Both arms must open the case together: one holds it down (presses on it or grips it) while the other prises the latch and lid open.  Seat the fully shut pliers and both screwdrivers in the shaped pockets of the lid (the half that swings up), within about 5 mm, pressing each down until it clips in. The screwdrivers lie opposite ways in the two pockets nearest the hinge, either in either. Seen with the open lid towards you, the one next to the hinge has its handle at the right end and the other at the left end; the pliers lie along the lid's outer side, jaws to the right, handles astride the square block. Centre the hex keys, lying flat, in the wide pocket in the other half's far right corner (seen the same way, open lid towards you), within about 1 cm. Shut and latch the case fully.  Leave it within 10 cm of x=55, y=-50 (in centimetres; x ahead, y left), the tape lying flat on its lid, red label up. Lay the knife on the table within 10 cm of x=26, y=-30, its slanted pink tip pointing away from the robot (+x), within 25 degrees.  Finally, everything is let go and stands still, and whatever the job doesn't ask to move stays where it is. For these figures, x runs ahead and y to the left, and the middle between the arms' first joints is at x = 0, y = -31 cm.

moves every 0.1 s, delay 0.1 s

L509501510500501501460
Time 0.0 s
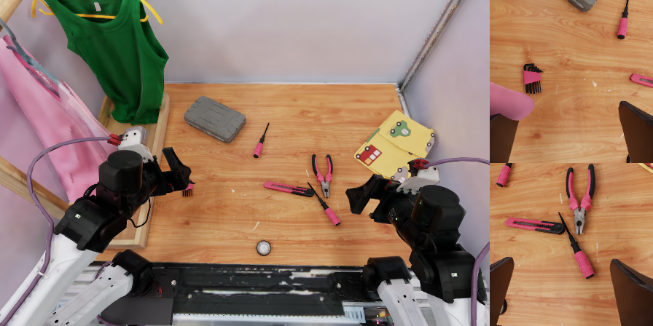C559 R570663325486544589595532499089 L452658340522549584594467494088

L518503521501502501460
L527508529499503503467
L533509534500504503494
L531504532501504503500
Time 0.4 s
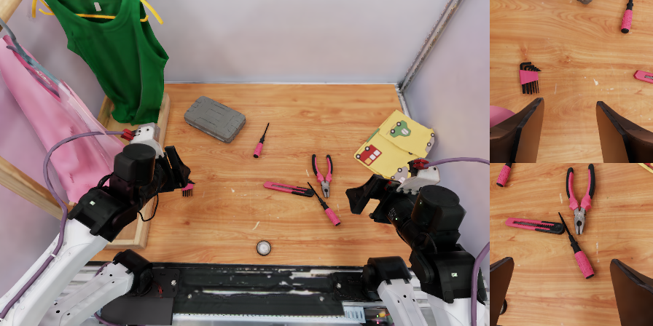C559 R570663325486544589595532499089 L456663344522556580595471494047

L530499533503504502500
L531495535504504502500
L534492538504505502500
L537493539503505503500
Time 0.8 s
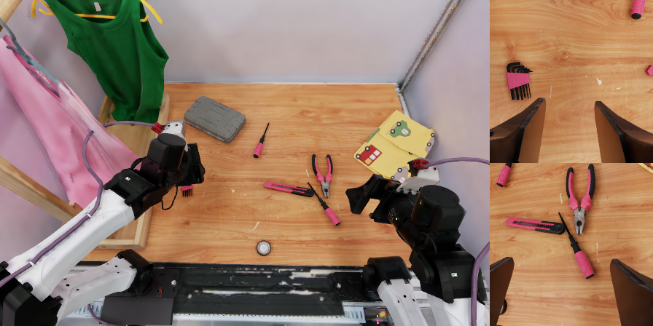C559 R570663325486544589595532499089 L464674351521565573597477492045

L537496539502506504500
L537497537501506504500
L537498537501506504500
L537498537501506503500
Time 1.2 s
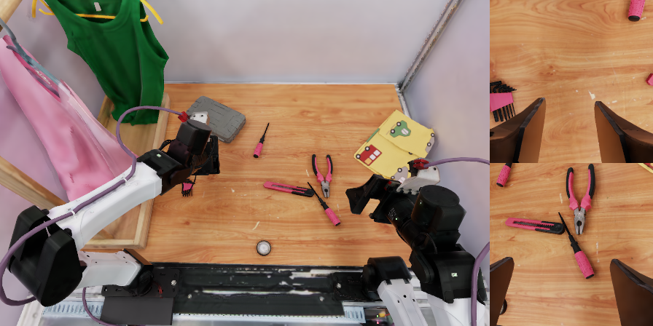C559 R570663325486544589595532499089 L473680360520572567598484489045

L538499537501507503500
L538501537500507504500
L539504535498507504500
L537505531497508505500
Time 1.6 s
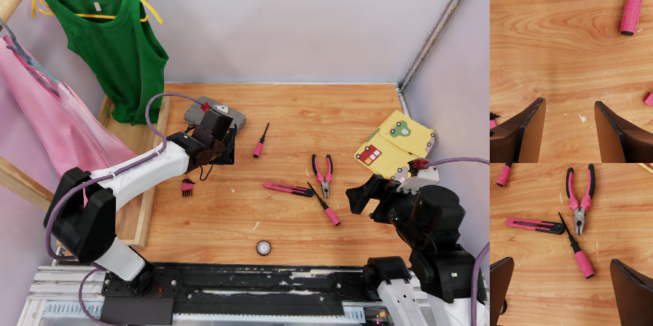C559 R570663325486544589595532499089 L482686370518577562598489485045

L535507528495508506500
L534509526494508506500
L531508524495507506500
L531509523495507506500
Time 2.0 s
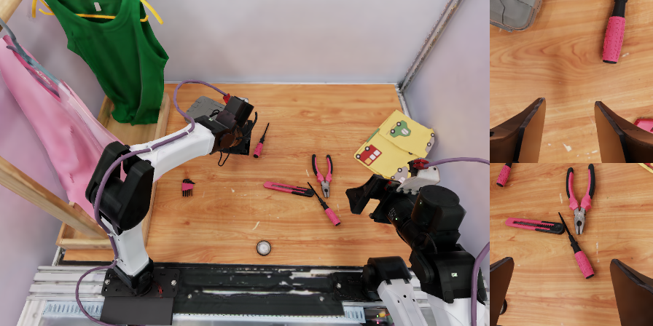C559 R570663325486544589595532499089 L492691379516581556598494480045

L529509521494507506500
L527505519495506505500
L524502516497506504500
L519501511497505503500
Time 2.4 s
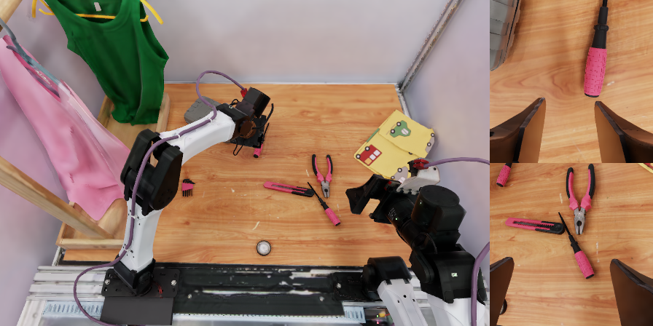C559 R570663325486544589595532499089 L501697387514585551597498476045

L517498510498505502500
L516496509499504502500
L514495508500503501500
L512494506500503500500
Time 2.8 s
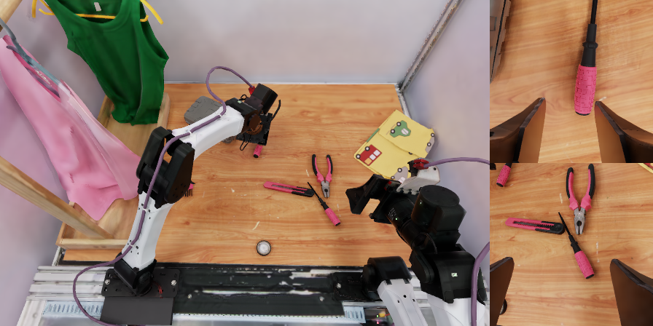C559 R570663325486544589595532499089 L505699391513587548597500474045

L512493506501503500500
L512492507502503499500
L513492508502503499500
L513492508502503499500
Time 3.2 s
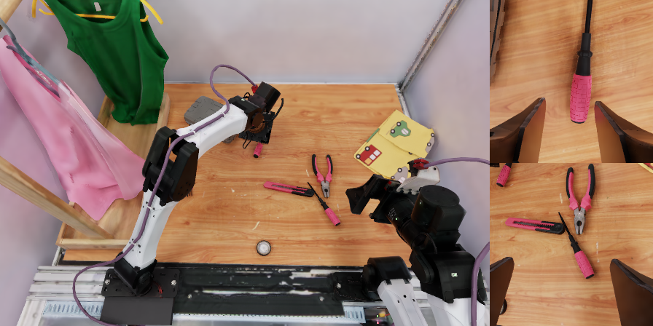C559 R570663325486544589595532499089 L506700393513587548596500474045

L512492506502503499500
L509491503502502499500
L507491501
L508491500
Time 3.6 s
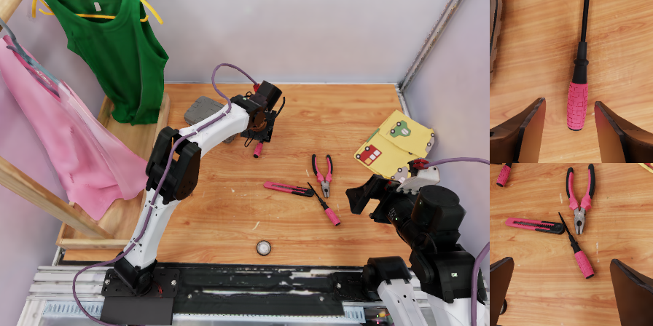C559 R570663325486544589595532499089 L508700394514586548596500473045

L507491501
L507491501
L506491501
L505493502
L502497501
hold
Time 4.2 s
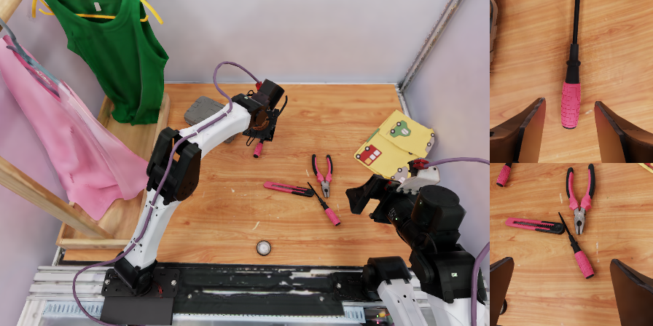C559 R570663325486544589595532499089 L510698394515586550596499472045

hold
L499502500
hold
L503506500501504499500
L507510501503507498500
L505522499502507498500
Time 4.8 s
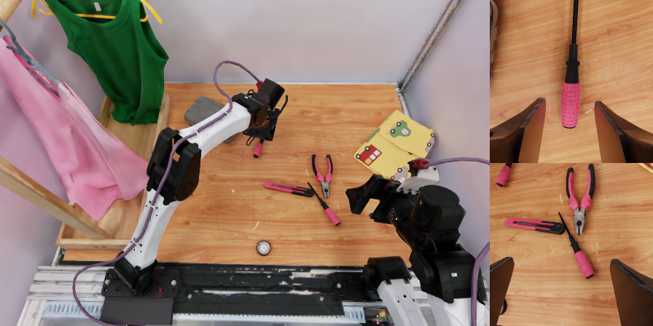C559 R570663325486544589595532499089 L510697394516585550596499470045

L502532497501505499500
L501529497500503499500
L501522500
L501520501501501499500
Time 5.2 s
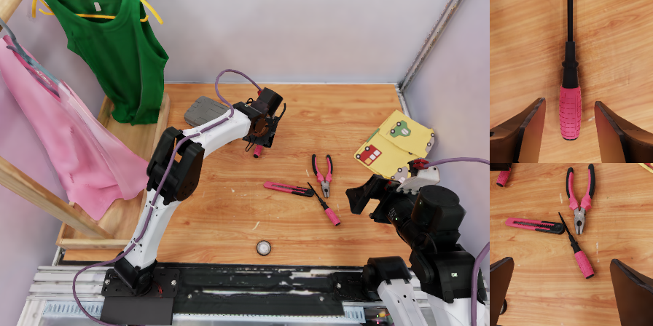C559 R570663325486544589595532499089 L510705393518586548594500466045

L498524499
L498521498
L497517498
L498511499499500500460
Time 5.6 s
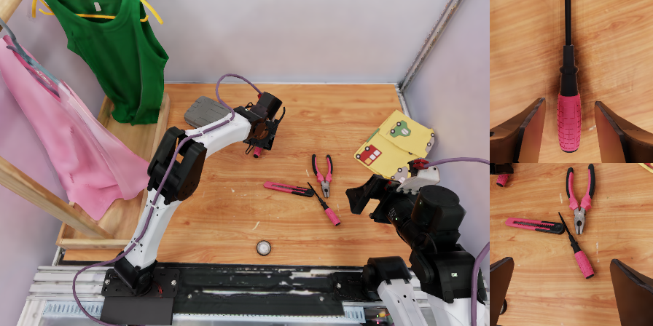C559 R570663325486544589595532499089 L510709393518586549594500465045

L499508499499500500460
L498508498499500500467
L498508498499500500480
L498508499500500500480
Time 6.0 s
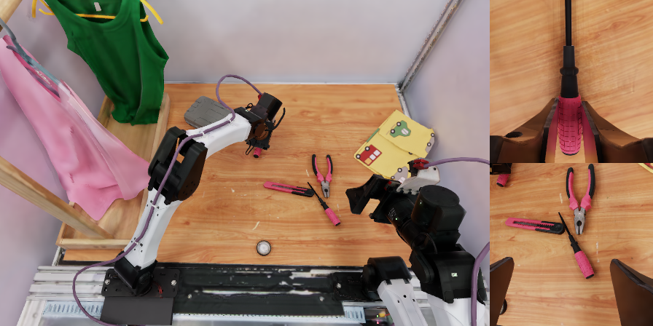C559 R570663325486544589595532499089 L510709393518585549594500465021

L498508498499500500480
L497508497
L495508496
L495507496
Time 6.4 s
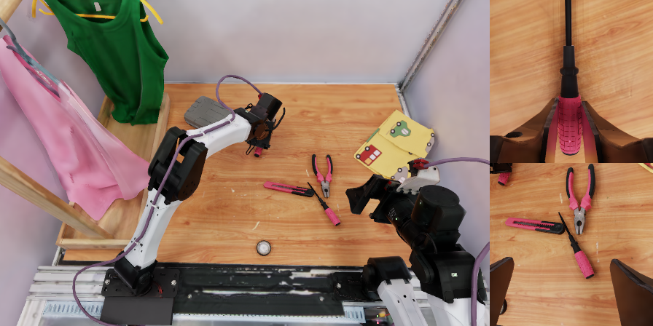C559 R570663325486544589595532499089 L511709394519584550594499465021

L495508495
L492496490495499503490
L488485485493499505490
L491466489495499503490
L494447494498499501490
L494435488501519499490
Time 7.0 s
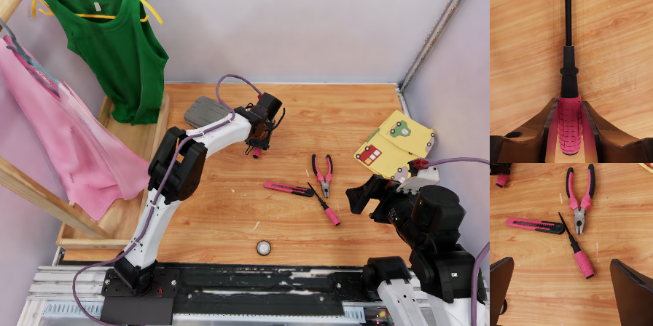C559 R570663325486544589595532499089 L509709392517587547594501465021

L494425481504538496490
L484428470505550495490
L474435464505554495490
L468450464506553494490
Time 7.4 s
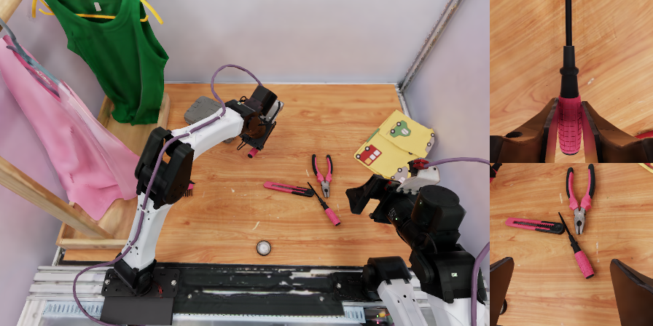C559 R570663325486544589595532499089 L507698385530588537579499439021

L468466464506553494490
L469479462506552495490
L471484461506552495490
L473492466503541495490
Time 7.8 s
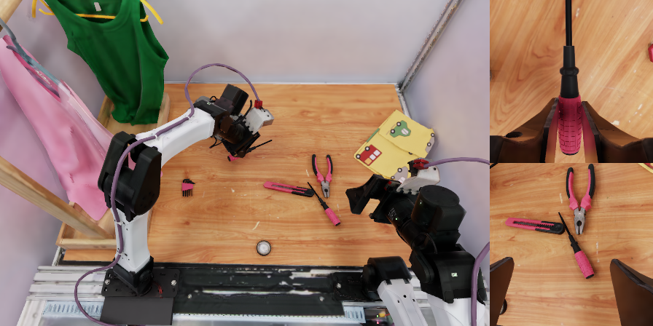C559 R570663325486544589595532499089 L495693374545587519543498410021

L473499470501531496490
L485507484503519495490
L496512496506512494490
L504515501506507493490
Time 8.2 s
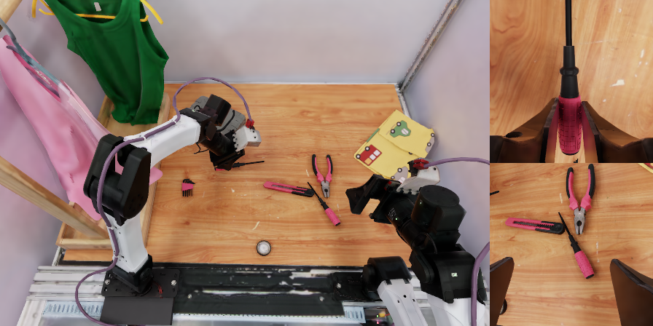C559 R570663325486544589595532499089 L486700366548588504517496401021

L507516506506504493490
L506516503503502494490
L503516499500502496490
L503508499499501497490
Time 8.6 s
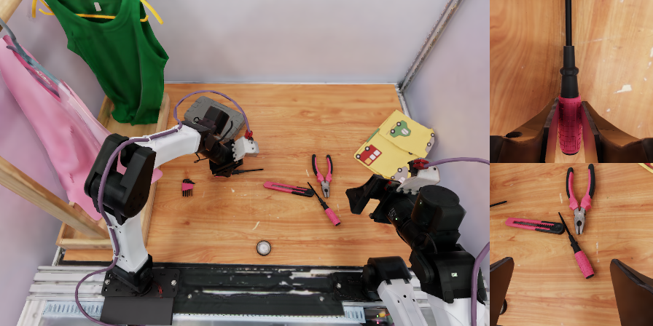C559 R570663325486544589595532499089 L485708365549587505513499401021

L504499501499501496490
L502498500499501497490
L502498500499501497490
L502498499499501497490
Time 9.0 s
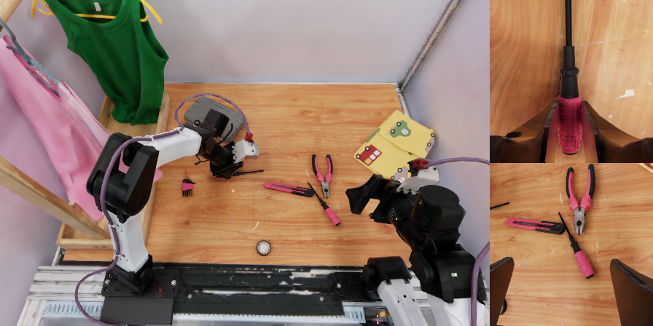C559 R570663325486544589595532499089 L486709365550586505512499401021

L502498499498500497490
L501498499
L500498499
L500498499
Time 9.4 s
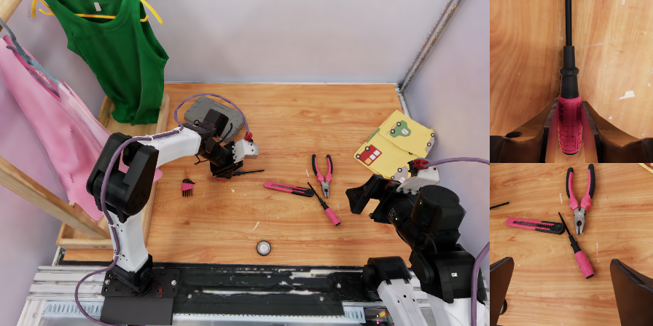C559 R570663325486544589595532499089 L486709365552586505512498401021

L501498499
L501498499
hold
hold
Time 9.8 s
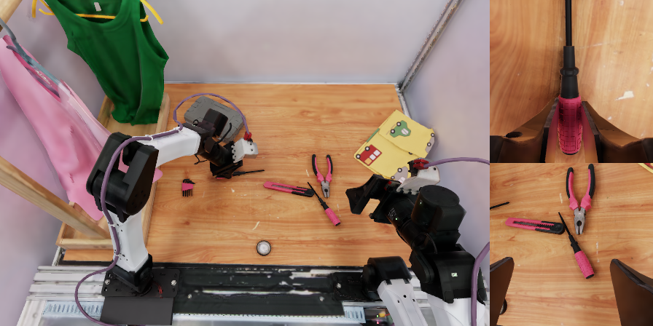C559 R570663325486544589595532499089 L486709365552585504512497401021

hold
hold
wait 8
L500498502
L501498502
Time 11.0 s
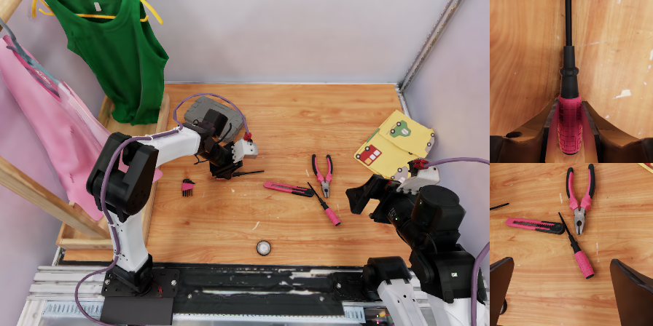C559 R570663325486544589595532499089 L486709364552585503512496401021

L501498503
L501498503
L501498503
L501501503
L501503503
L501503503502500500516
L501503503502500500516
L501503503502500500515
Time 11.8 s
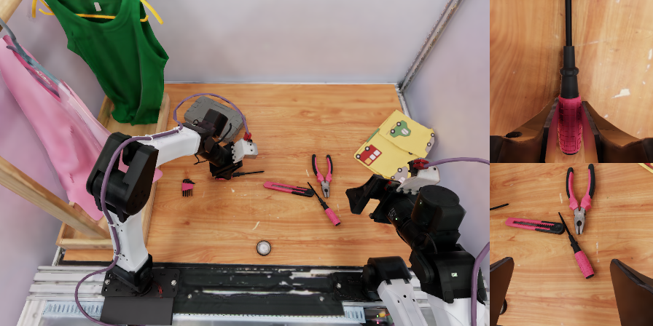C559 R570663325486544589595532499089 L486709364552585503512496401028

L500503504
L500503504
L500503503
L500504501
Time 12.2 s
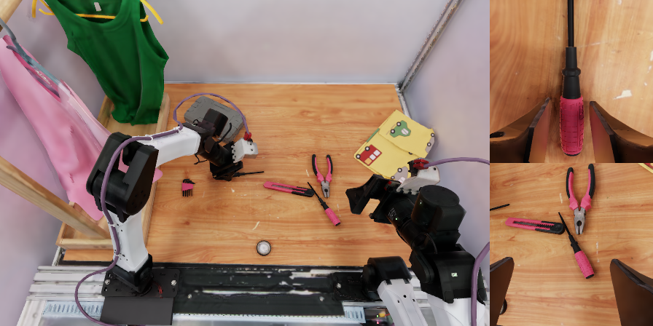C559 R570663325486544589595532499089 L486709365552585504512497401036

L496492494497500502500
L491480487494500504500
L493464492496500503500
L498447502501500500500
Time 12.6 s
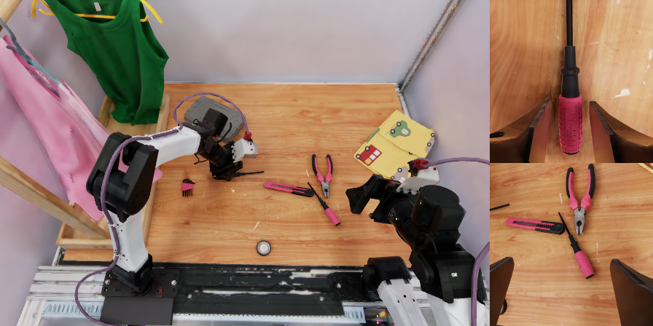C559 R570663325486544589595532499089 L486708364551586502512495401036

L491439521507492501514
L480439534511484503514
L469447550514477504510
L461457561516472503500
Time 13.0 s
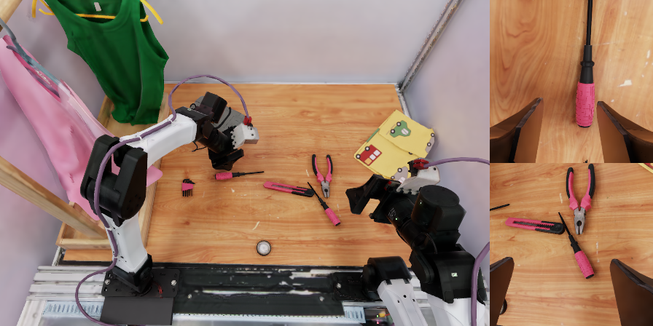C559 R570663325486544589595532499089 L485695371551585510518501402049

L458467566517470503500
L459472570519469502500
L461476572520469502500
L462481574520470502500
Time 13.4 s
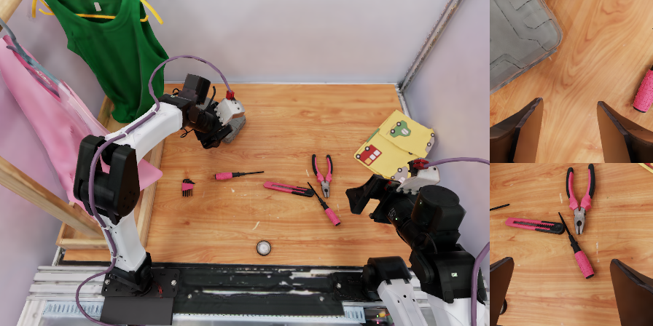C559 R570663325486544589595532499089 L474687388542584535544515411049

L460488574520470503500
L459490574520470503500
L459494573520469502500
L459495572521469502500
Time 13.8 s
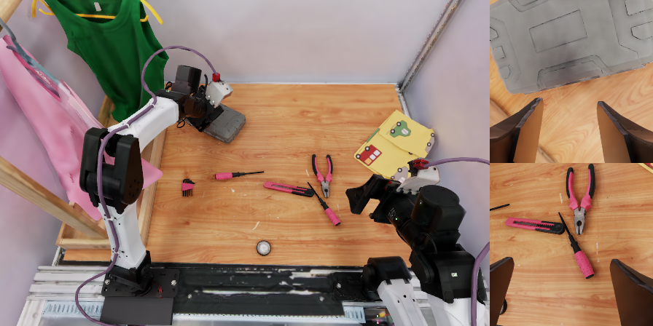C559 R570663325486544589595532499089 L463687407527578557564529429049

L466500561517475502500
L472504549513481502500
L481498533509487501500
L488490522508492500500
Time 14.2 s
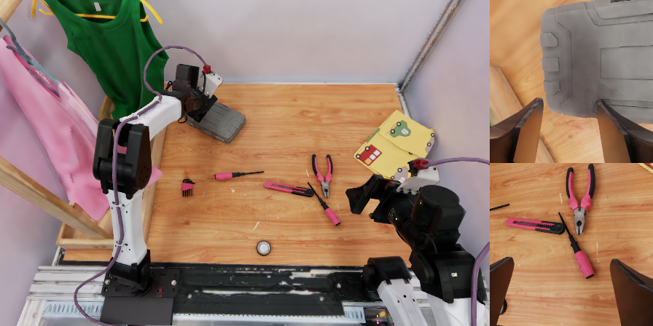C559 R570663325486544589595532499089 L455694423511572568577538448049

L492484515507495500500
L494481513507496500500
L494483512507496500500
L494484511506497500500
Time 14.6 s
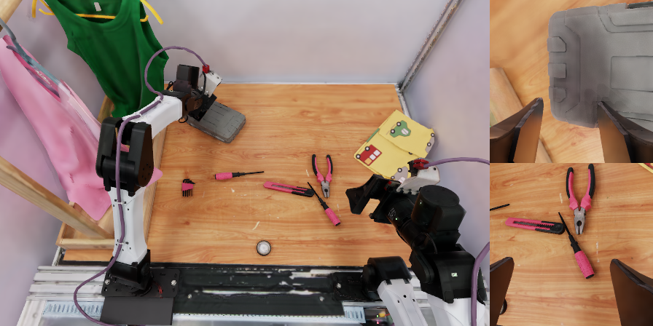C559 R570663325486544589595532499089 L454694424509571570578538450049

L495486509505497500500
L496489507504498500500
L497493503
L499498500
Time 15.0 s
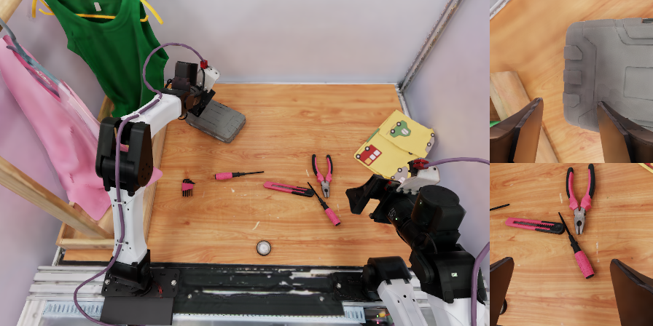C559 R570663325486544589595532499089 L453690426508568573579541454049

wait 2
L500500498
L500500498
L500500498
L500500498
L500500498
L500501498
L500500498
L500500498
hold
L500500498
L500501498
L500501498
L499501498
L500504507499499499460
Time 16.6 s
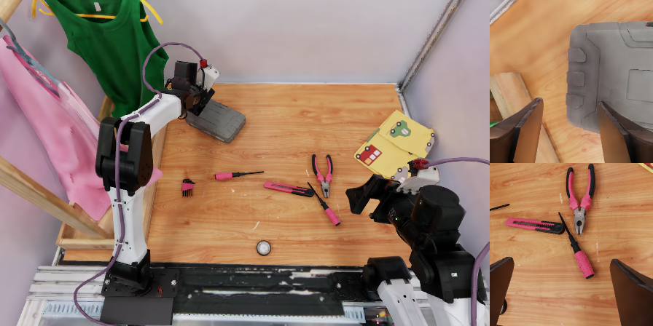C559 R570663325486544589595532499089 L453690427507567574579541455049

L501507516499497497460
L502509529500496496461
L503513541500495496488
L504522542500496496495
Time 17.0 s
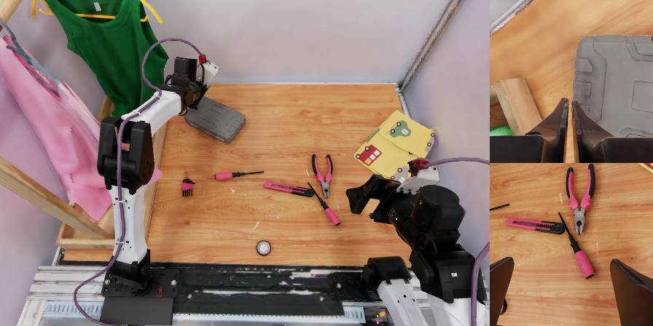C559 R570663325486544589595532499089 L453687432507565576581540458003

L504529536498498497500
L503531523498502498500
L503528516499506498500
L503527509499509498500
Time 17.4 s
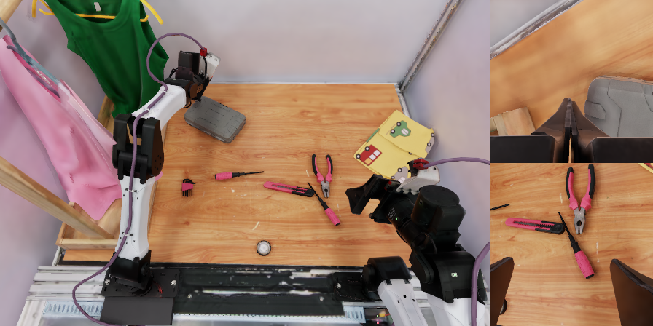C559 R570663325486544589595532499089 L454692442507564577583539460000

L503527508500510498500
L503534506498511499500
L503543502496512500500
L511545500495514500500
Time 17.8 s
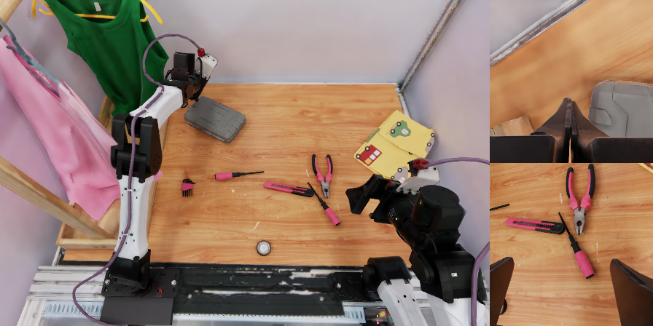C559 R570663325486544589595532499089 L453693443513562577581538456000

L519544499495516500500
L534537497494522496500
L546530496493526492500
L553523494496530491500
